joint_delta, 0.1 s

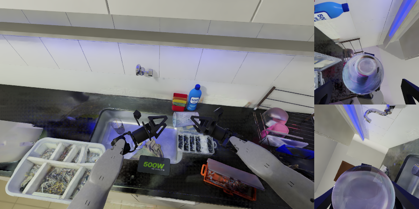R joints -6 -44 37 94 -99 -18 39, 518 -96 227, 46 87 20, 42 -1 -91, 63. L joints -7 22 -18 -100 92 38 18, 502 28 227, 49 -87 10, -20 0 98, 89. Torso joints -45. Base. Head 0 54. Camera 160 59 820, 59 0 -80, 0 -100 0

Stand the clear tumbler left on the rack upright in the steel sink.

R500500500500500500500489 L500498498502499489502501 B500500500 E500501
